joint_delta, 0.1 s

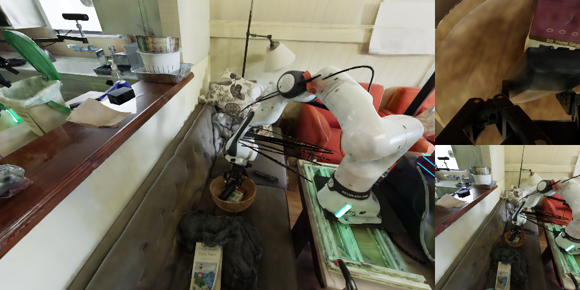R joints -55 68 22 -111 30 163 -142, 453 -171 107, 19 48 -85, -93 36 0, 56. Camera 397 518 980, 16 -77 -62, -98 -21 1

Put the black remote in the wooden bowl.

R513509491512493495502461
